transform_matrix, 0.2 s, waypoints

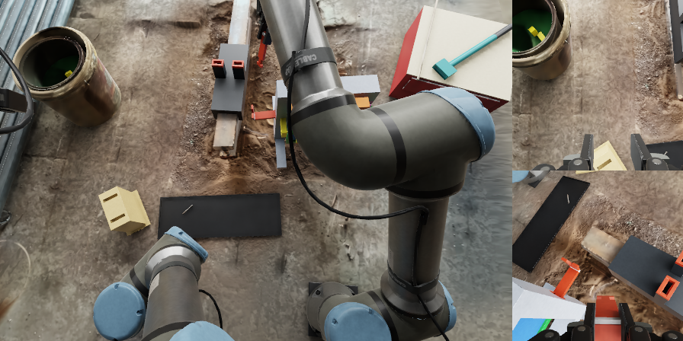R 651 -19 297, -46 31 -83, 79 57 -23, 23. L 359 390 436, 34 0 -94, 0 -100 0, 35. Camera 159 -57 831, 27 6 -96, 8 -100 -4
right matrix: -0.406 0.787 -0.464 0.651 0.760 0.573 0.308 -0.019 0.508 -0.228 -0.831 0.297; gripper: 0.023
left matrix: 0.942 0.004 0.336 0.359 0.004 -1.000 0.000 0.390 0.336 0.001 -0.942 0.436; gripper: 0.035

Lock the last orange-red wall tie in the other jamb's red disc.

right matrix: -0.018 0.869 -0.494 0.647 0.868 0.259 0.423 -0.085 0.496 -0.421 -0.759 0.304; gripper: 0.000
left matrix: 0.942 0.004 0.335 0.359 0.004 -1.000 0.000 0.390 0.335 0.001 -0.942 0.436; gripper: 0.036
